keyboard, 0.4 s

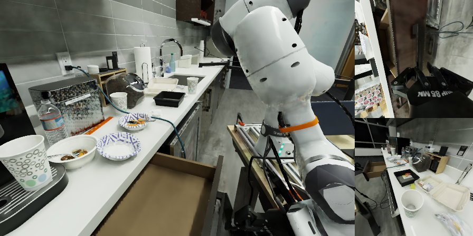R 157 491 284, -72 63 29, 58 78 -23, 34. Camera 377, 0 43 90, 100 0 0

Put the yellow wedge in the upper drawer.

> a11 r80 w10 k6 e4 l11
